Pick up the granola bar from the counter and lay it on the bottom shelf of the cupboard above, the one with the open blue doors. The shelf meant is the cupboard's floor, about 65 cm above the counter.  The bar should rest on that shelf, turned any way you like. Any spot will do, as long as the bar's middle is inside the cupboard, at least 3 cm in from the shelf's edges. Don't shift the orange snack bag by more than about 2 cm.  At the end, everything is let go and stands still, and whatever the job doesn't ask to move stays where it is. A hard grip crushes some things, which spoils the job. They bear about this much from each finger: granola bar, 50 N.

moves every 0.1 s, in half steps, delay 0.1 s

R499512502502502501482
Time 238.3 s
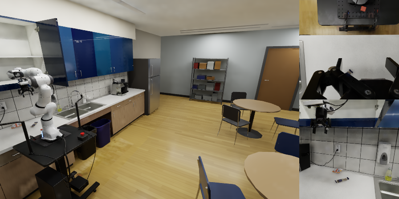C518 R132629665520598496456505410088e222569612

R497522503500502503482
R489556509503506505485
R485586514505512510500
R476622525507520516500
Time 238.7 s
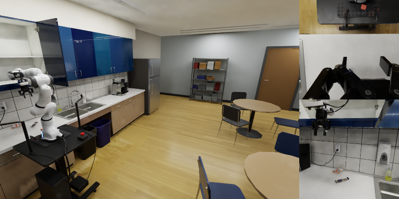C518 R129636666517598497455505411070e222569612

R471648531510526522500
R463660537513532527500
R458664537515538529500
R451660539518542531500
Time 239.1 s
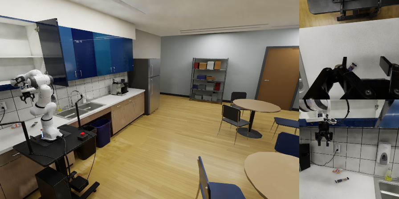C518 R123655672507600502444505417070e221569612

R444656544520544533500
R437652549524544531500
R433648553525544529500
R431642556526542525500
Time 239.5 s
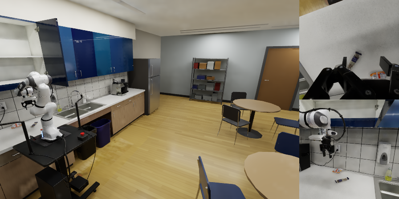C518 R114678679491599513427502431070e213568616

R426638558526542522500
R426628558526538519500
R428616554521534518500
R445582537512524513500
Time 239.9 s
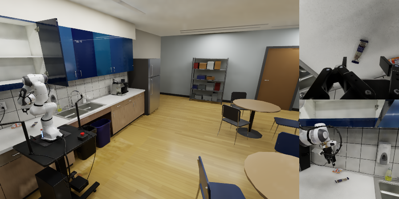C518 R104699687485594531415504448070e195569626

R438576542510524513500
R430576551512524513500
R420590563517526514500
R413610571518528513500
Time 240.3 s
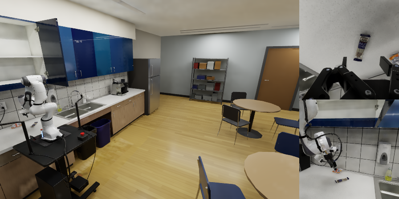C518 R097710693484590540409502458070e181575638

R413620573514524512500
R413622573513520509500
R426608568509514505500
R438592563509508502500
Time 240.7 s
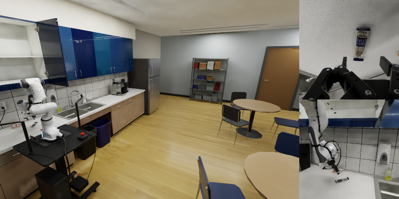C518 R088725701484588545406500466070e168584647

R456564549506504502500
R469544539506502502500
R481522526
R486508517
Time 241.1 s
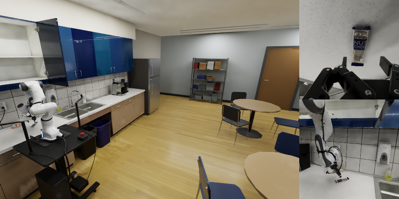C518 R084734706485587546405501467070e160591652

R489500509
R492498506
R493498505
R496498505
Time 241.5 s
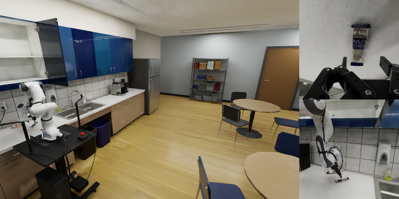C518 R083734707484587547405500467070e159592653

R497500503
hold
hold
hold
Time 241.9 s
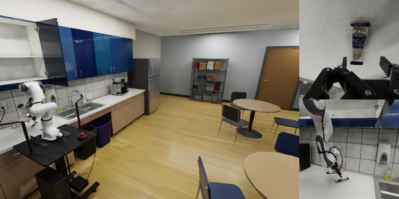C518 R082734707484586548405500468070e159593652

hold
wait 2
R501508498
R503516500
R504540501
